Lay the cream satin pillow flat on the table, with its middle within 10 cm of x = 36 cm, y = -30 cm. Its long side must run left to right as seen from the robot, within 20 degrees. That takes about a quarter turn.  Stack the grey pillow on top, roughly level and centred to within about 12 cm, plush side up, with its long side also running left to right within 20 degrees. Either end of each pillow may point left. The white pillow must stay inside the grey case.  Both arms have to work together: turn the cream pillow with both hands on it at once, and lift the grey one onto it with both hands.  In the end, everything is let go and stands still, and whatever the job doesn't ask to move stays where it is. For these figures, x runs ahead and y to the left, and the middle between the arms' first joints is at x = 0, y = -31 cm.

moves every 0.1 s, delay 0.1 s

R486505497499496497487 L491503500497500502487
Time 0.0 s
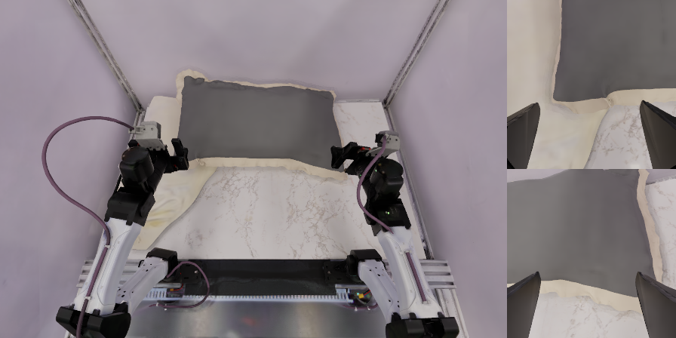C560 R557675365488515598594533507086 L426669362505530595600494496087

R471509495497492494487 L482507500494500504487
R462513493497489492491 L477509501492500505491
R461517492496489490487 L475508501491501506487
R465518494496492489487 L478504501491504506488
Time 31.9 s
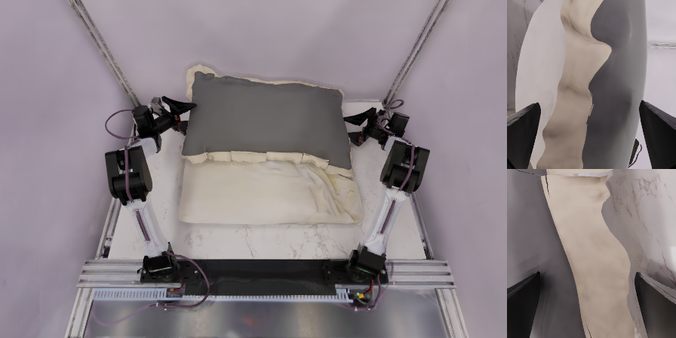C560 R578730430431525568518597483084 L430702427567514573512401507086

R494492514502503498460 L501506510497496500460
R498495509501503499460 L497506506497496500460
R502498509500504498460 L498508503497497501460
R503498508500504498460 L498508503497497500460
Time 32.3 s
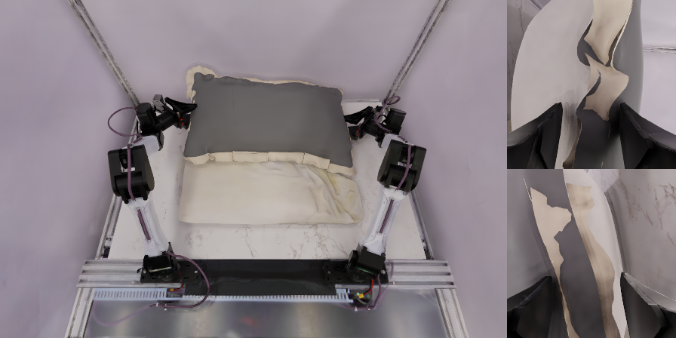C560 R575728431430523568517597484058 L431701429566513574513401505046

R503499508501504497460 L498511502495497499460
R503500508501504497490 L499511501494497499460
R503500508501503497490 L499511501494497499460
R503500508501503497490 L499511501494498499490
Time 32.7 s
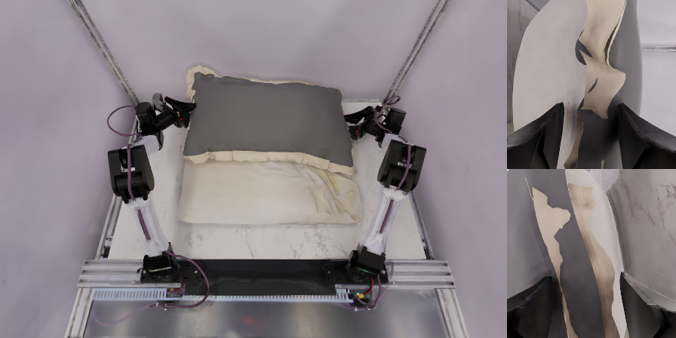C560 R575728431430523568517597484057 L430701430565512575513401505044

R502486507501503497490 L500496500495498499490
R503473506500503498490 L501480498495500498490
R502452500500503498490 L502456493496500498490
R501431495500502498490 L503432489
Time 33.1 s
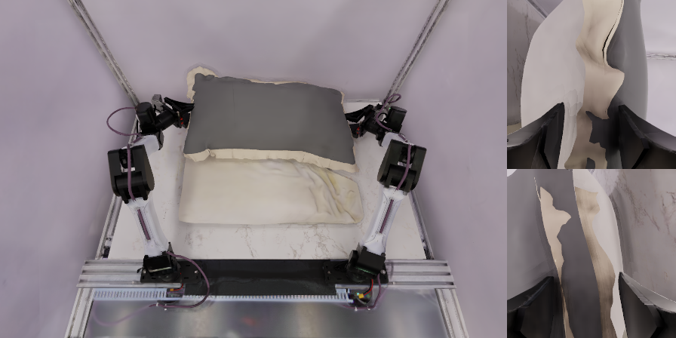C560 R576726433431524569517597482054 L429702431563517576513401511043

R501434493 L502433488
R500442492504499499460 L501438490505502500460
R499456491506496500460 L498452493507501500462
R499465492507495500460 L497460494509502500462
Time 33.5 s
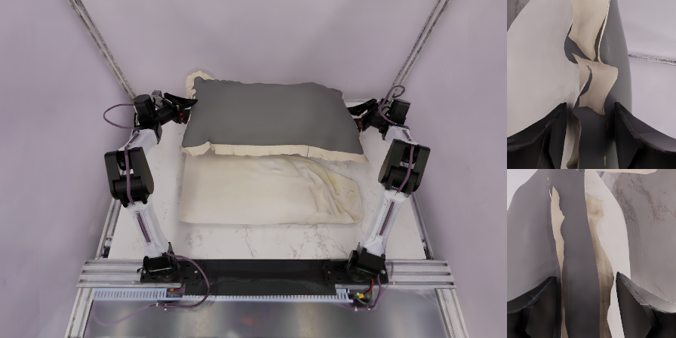C560 R577718433436530571518595476050 L432695429563522574512402518039

R499465492508495500460 L497460494510502500462
R498464492508495500490 L497460494510502500490
R498465493508495500490 L497460495510502501490
R496468494509494500490 L497462495510502501490
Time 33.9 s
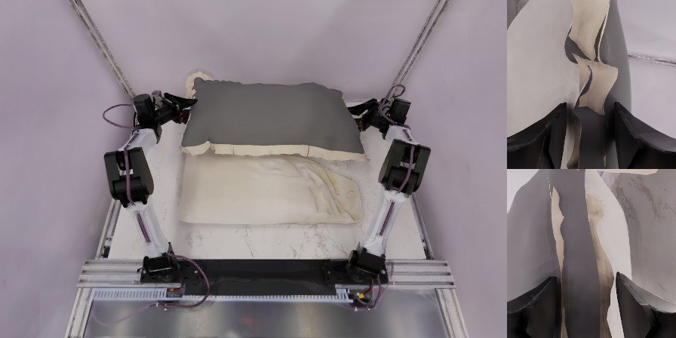C560 R576716433436530571518595475049 L432694429563522574511403519039

R496475495508494500490 L497467497510502501490
R496484495507495501490 L498474498509502501490
R497493497504496501490 L500484500507502501490
R499499498502497501490 L501492501505501501490
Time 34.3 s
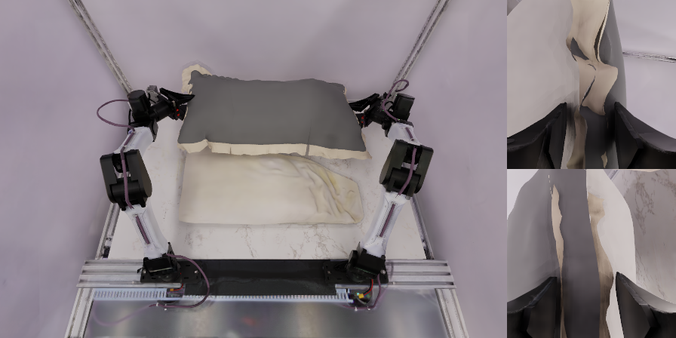C560 R575709432434526570519597482049 L430686428564518575512402514039

R500502499 L502497501504501501490
R500503499 L502499501503501501490
R500504500 L502500501
R500504501 L501500501
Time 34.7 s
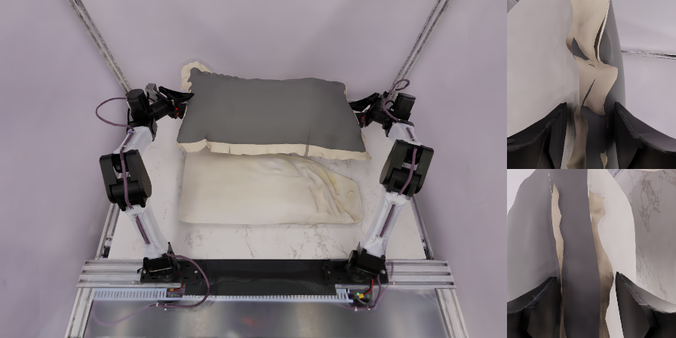C560 R575708431433525570519597484049 L430685428564517575512401512039

R500505501 L501501501
R500505501 L501502501
R500505501 L501502501
R500505501 L501502501
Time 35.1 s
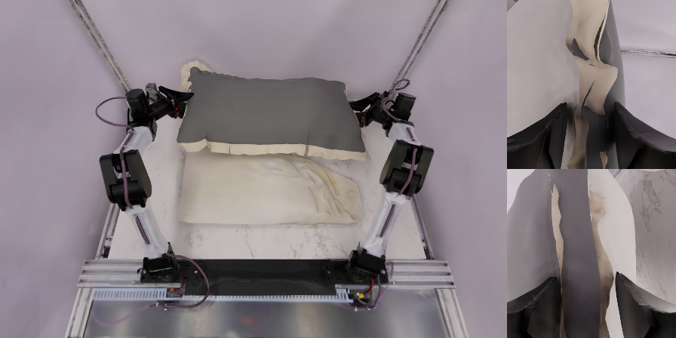C560 R575708431433524570519597485049 L431685428564516575512401511039

R500506501 L501502501
R500506500 L501503501
R500507500 L501503501
R500507500 L501503501
R498494487 L499490487
R496481473 L497478472
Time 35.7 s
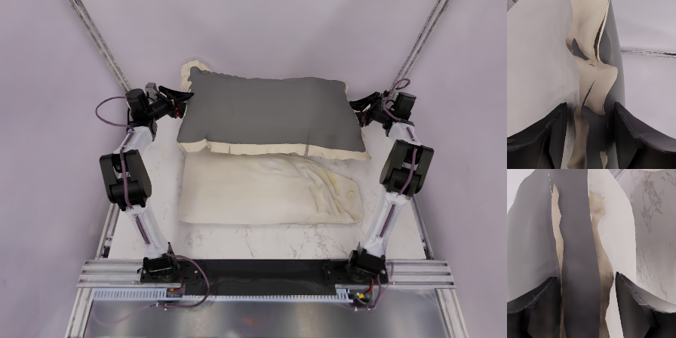C560 R575708431432524570520597485049 L431685428564516575512401511039

R494472460 L495468458
R493459451 L493459447500499500490
R492456451 L492460445
R493465452500500500490 L492471447
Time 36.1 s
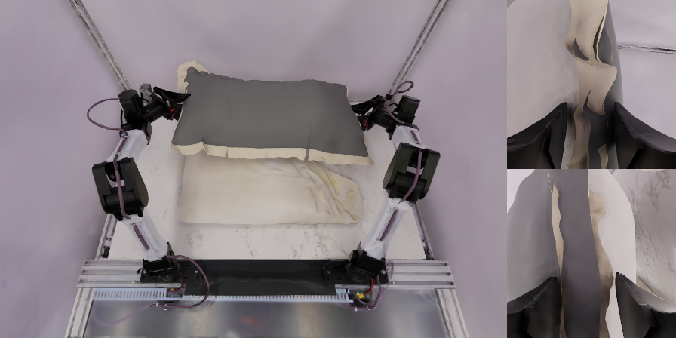C560 R574698420432524570519597486049 L429673416564515576511401509038

R494483461 L494489459
R494496461495500501490 L494501461496500500490
R494502458494500501490 L493506460495500500490
R494503461494500501490 L494509463495500500490
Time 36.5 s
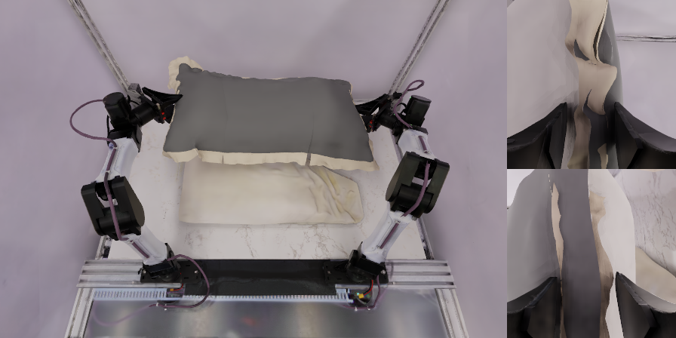C560 R573692410432523570520597488049 L428666404563513576511401508038

R494497457496500501490 L494503459497500500490
R494493456497500501490 L494499457
R494498458496501501490 L494504460
R494501456496500502490 L494506458496500500490
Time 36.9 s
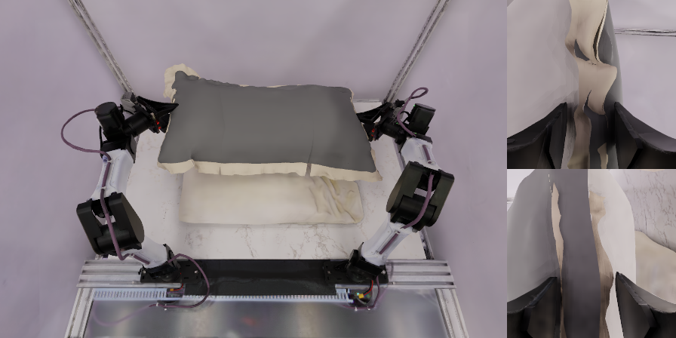C560 R571688399432523569521597488049 L427662392563513576511401507038

R493504455495500502490 L493510457496500500490
R493509456494500502490 L493515458495500500490
R493510453494500502490 L493516456495500500490
R493510452494500502490 L493516455495500500490
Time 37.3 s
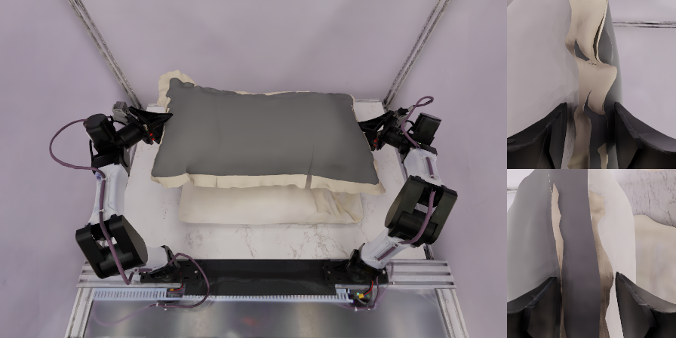C560 R570686388431522569521597490049 L425660380563512577512401506038

R493512452494501502490 L494518456495500499490
R492515451494501503490 L493522455495500499490
R492518453493501503490 L493525458494500499490
R493521459492501503490 L494527465493500499490
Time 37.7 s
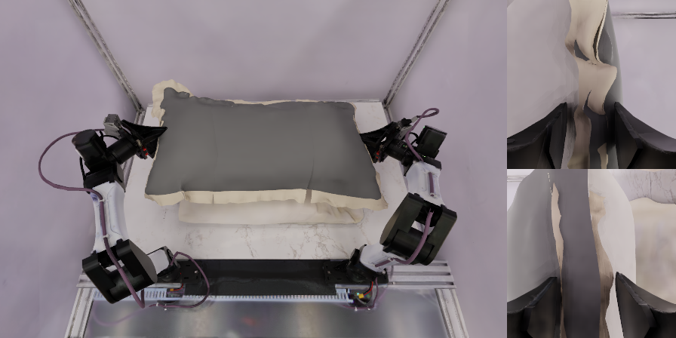C560 R568685375431522569522597492049 L423659366562511578513401504038

R494525467492501503490 L495531473493500498490
R495529473492501503490 L496535480493500497490
R495531477492501503490 L496537484493500497490
R496527481492501504490 L496533488493501497490
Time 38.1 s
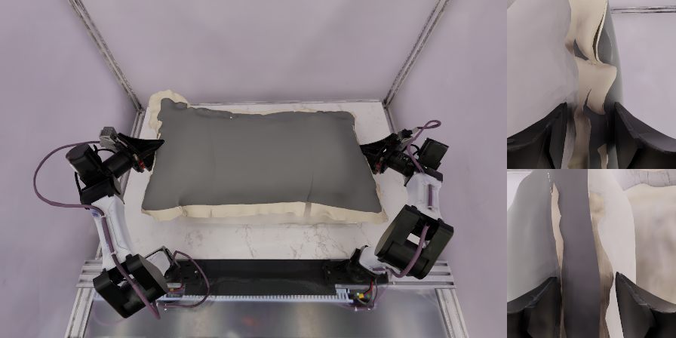C560 R568688368431522569522597491049 L423662359562512578513401504038

R496524485492501503490 L497529492493501497490
R496522487493501503490 L497528494494501497490
R497523489493501503490 L498530495494501497490
R497524489493501504490 L498530495494501496490
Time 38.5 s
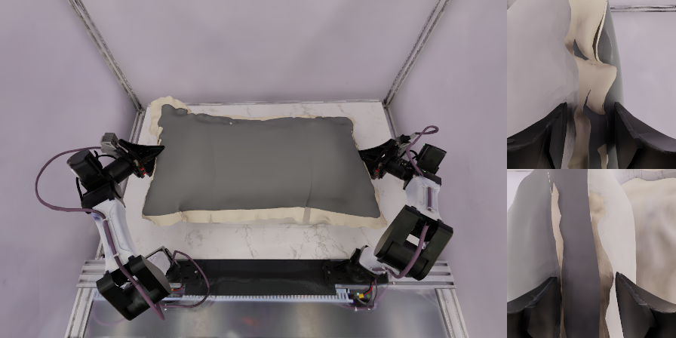C560 R567691366431523569523597490049 L422665357562513578514401505038

R497524490493501504490 L498528496494501496490
R497523491493501504490 L498527497494501496490
R497520492494501504490 L499523497495501496490
R497518494494501504490 L499521498495500496490
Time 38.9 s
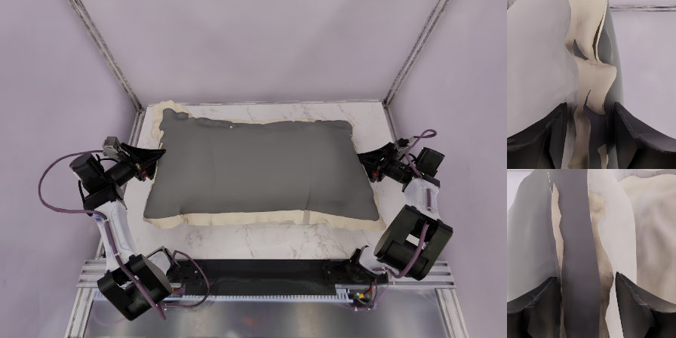C560 R567694365431523569523597490049 L422668356562513578514401506038

R497517494494501504490 L499519498495500496490
R497516494494501504490 L499517498495500496490
R497516494493501504490 L498517498494500496490
R497516494493501504490 L498517498494500496490
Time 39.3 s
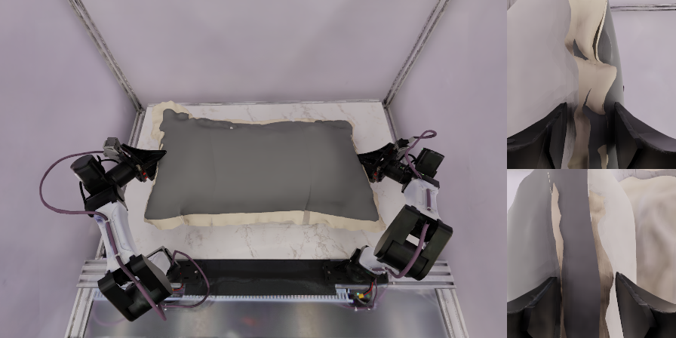C560 R567694365431523569523597491049 L422669356562513578515401505038

R497514494493501504490 L498516499494500496490
R497512495493501504490 L499515499494500496490
R497510496494501503490 L500513500494500496490
R498509498494501503490 L501511500494501496490
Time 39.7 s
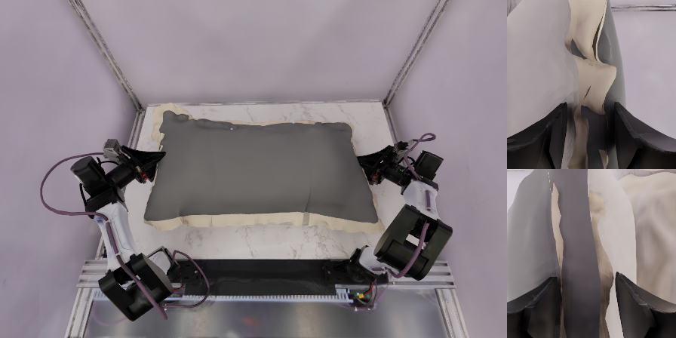C560 R567696363431523569521597489049 L421671356561513578514401505038

R499507499495501502490 L501509500494501497490
R499506499496501501490 L502508499495501497490
R499504499497501501490 L503505498496501497490
R499503499 L503503498496500497490
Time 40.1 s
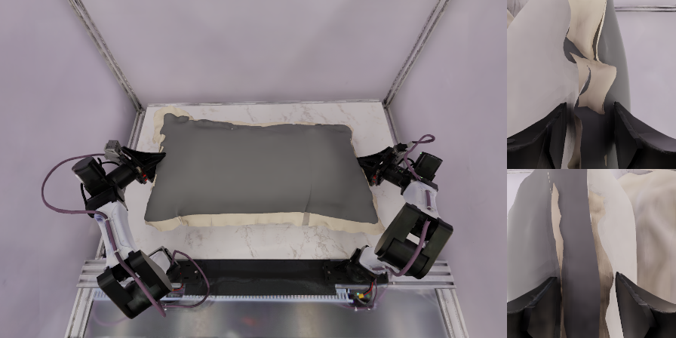C560 R567697363431523569519597487049 L421672356562514578514401507038

R499502500 L503502498496500497490
L502502498497500497490
L501501499498500498490
hold
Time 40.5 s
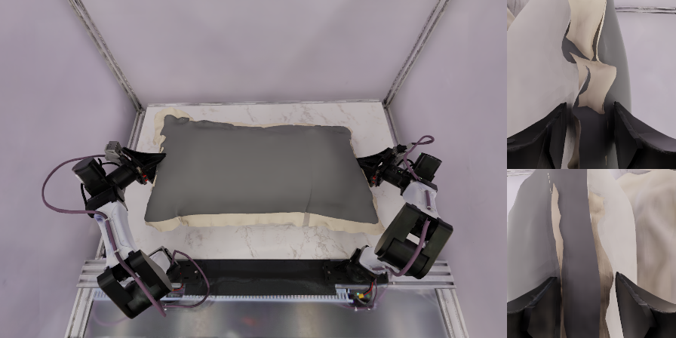C560 R567698363431524569518597485049 L421673356562514578513401508038

hold
hold
R499499500501499499537 L501499499499500499540
R499499500501499499537 L501499499499500499540
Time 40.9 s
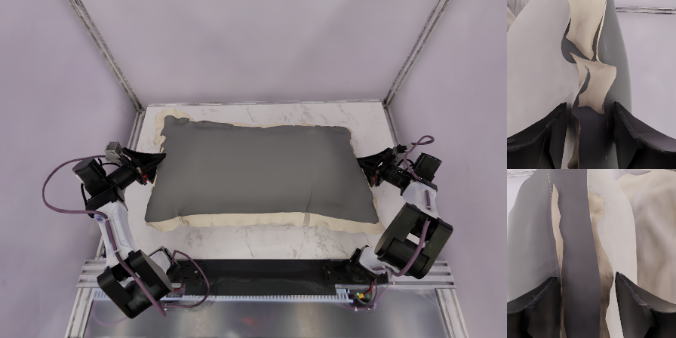C560 R568698363432524569518597484049 L421673356562515577512401509039

R499499500501499499535 L501499499499500499540
R497494498504497500505 L502499499500501500513
R497492498505496501500 L502499500501501500508
R497492499505496501500 L502498500501501501505
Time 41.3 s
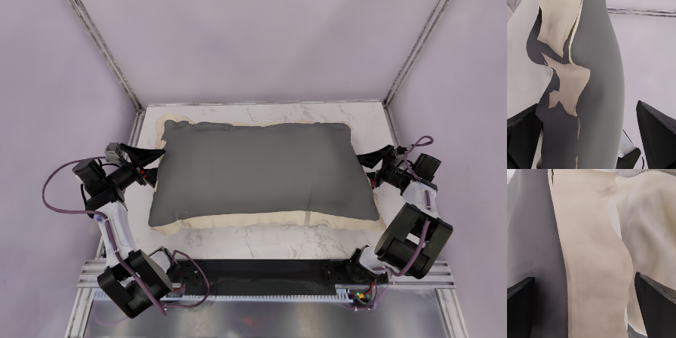C560 R568700363434528570519596480084 L421673356561515578511401511085

R497492499504496501500 L502498500
R497492499504497501500 L502498500
R497492499504497501500 L502498500
R509495499503500502500 L491501499501498501500
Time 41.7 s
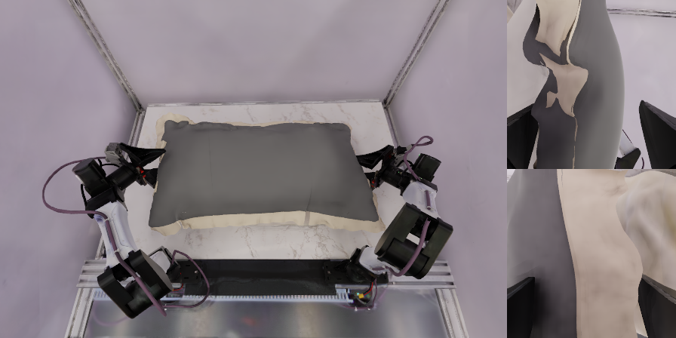C560 R568700363433527569520596481084 L421673356561515578511401511085

R521499498503504501500 L479504498501495501500
R532502499502508501500 L468506498501492500500
R542505502501513499500 L459506499502489501500
R547506506499516497500 L453506504503486504500
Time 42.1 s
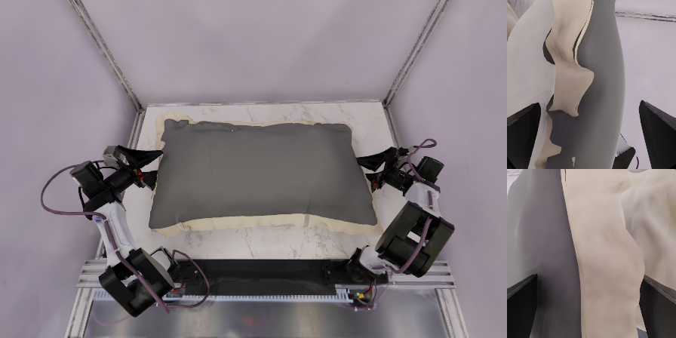C560 R571699361432521571515598485084 L416675354558515580506401514085

R546507509498517496500 L455504506504486505500
R542507511498517495500 L460501507504486507500
R539506512498516495500 L464499507505487507500
R536506512497516495500 L467498508505488508500
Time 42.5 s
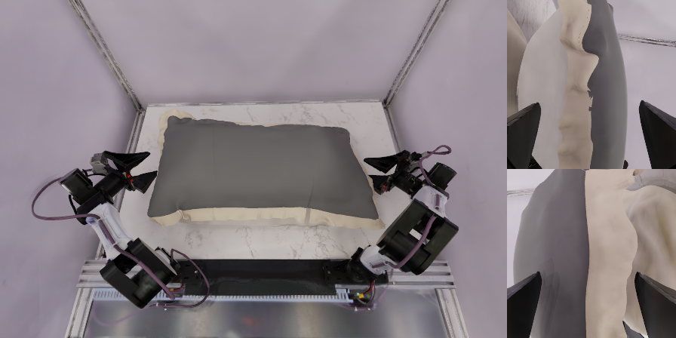C560 R579699362439520577514598486084 L408676355550515585503401515085

R533507511496515496500 L468499508504489507500
R531509510495515496500 L469500508503489507500
R530510509495515496500 L470501508503489506500
R530511509495515496500 L470500508503489507500
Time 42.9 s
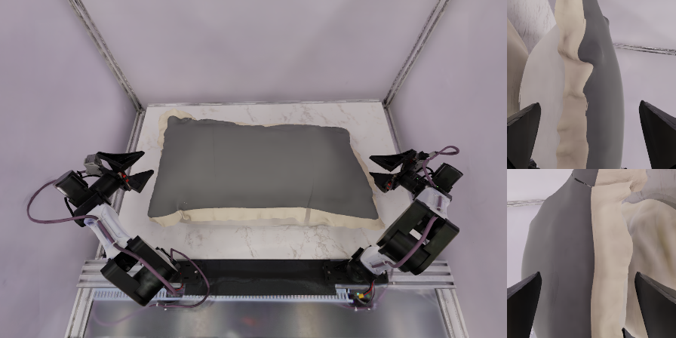C560 R583697363443519580513598487084 L404675355546514587503401514085

R530512508494516496500 L470500508503488507500
R529513508494516496500 L470501508502488507500
R526514507493515497500 L473502508502489507500
R524515506493514497500 L475503507502490507500
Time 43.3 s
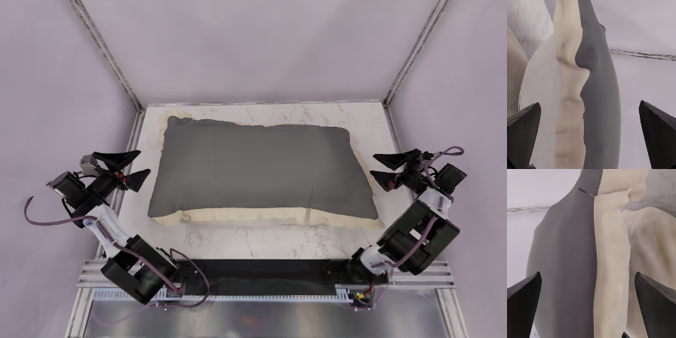C560 R585697363445518582512598487084 L402675355544513589503401513085

R522514506494513496500 L477503507502491507500
R522515506494512496500 L477504507501491507500
R521515505494512496500 L478504507501491507500
R521515505493512496500 L478504506501491507500
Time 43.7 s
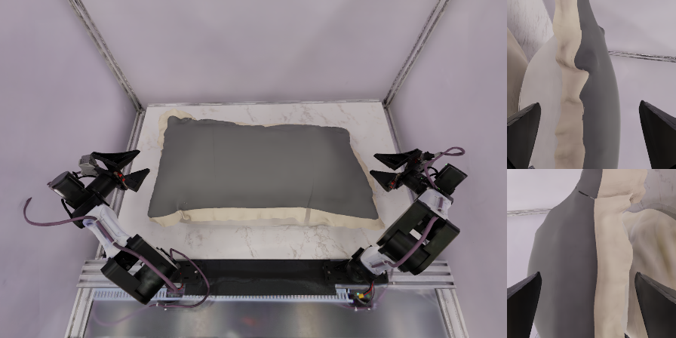C560 R586697364446518582512598486084 L401675356542514590503401514085

R519514505494511496500 L481502506502492506500
R515512505494509497500 L487500504502495506500
R510510504496506497500 L493499503502498504500
R507507503497504498500 L497500501
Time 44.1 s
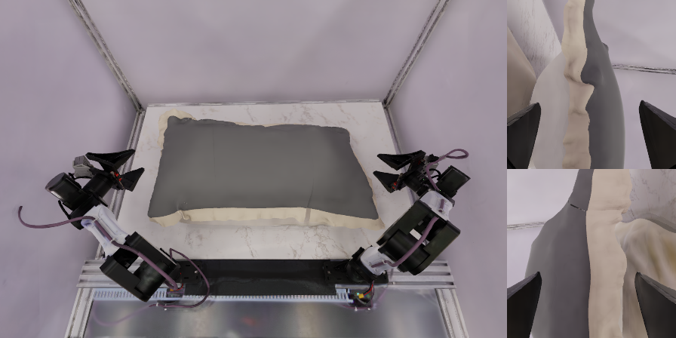C560 R590699364453522585513597482084 L396676357536515592507401513085

R504505502498502499500
R501502501
L502499499
L502499499
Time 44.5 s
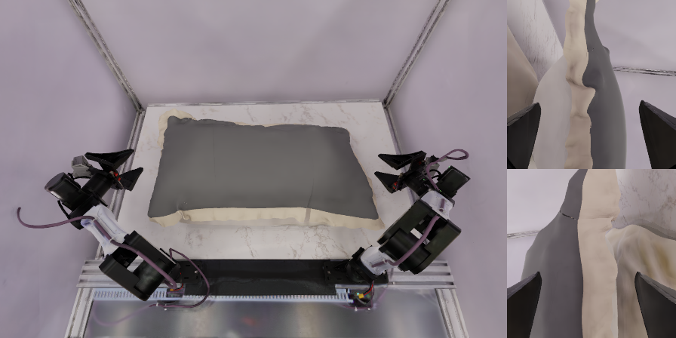C560 R591701365456525586514597479084 L396676357535515592507401513085

R499498500 L502499499
R499498499 L502499499
R499498500 L502499499
R499498500
R499498499 L502499499
R499498499
R499498500
R499499500
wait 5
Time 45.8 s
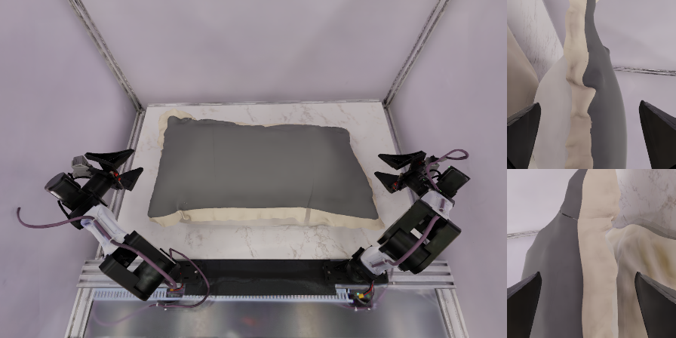C560 R591701365455525586513597479085 L396676357535515592507401513085

hold
hold
hold
hold
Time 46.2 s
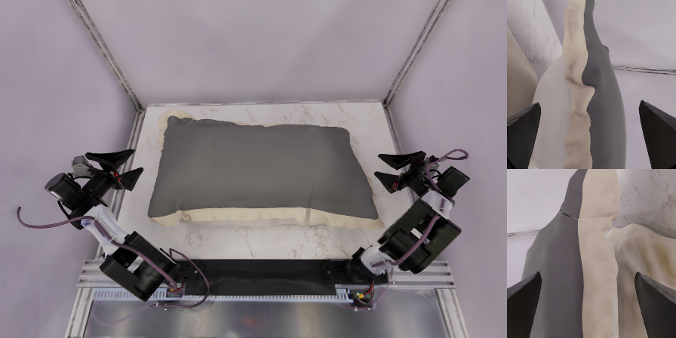C560 R591701365455524586513597479085 L396676357536514592507401513085

done
